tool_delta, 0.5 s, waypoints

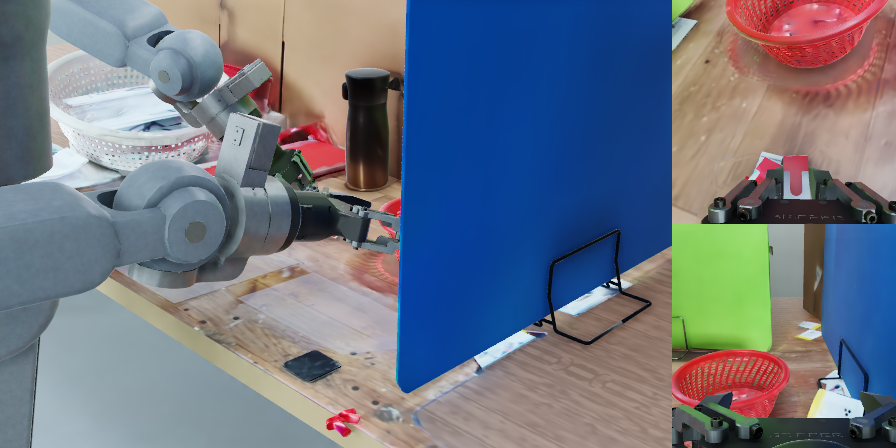R 71 346 869, 73 27 63, 65 1 -76, 103. L -18 467 1144, 63 76 -13, -44 22 -87, 22. Camera 483, 0 38 93, 100 1 0

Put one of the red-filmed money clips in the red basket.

L568488463500502472494
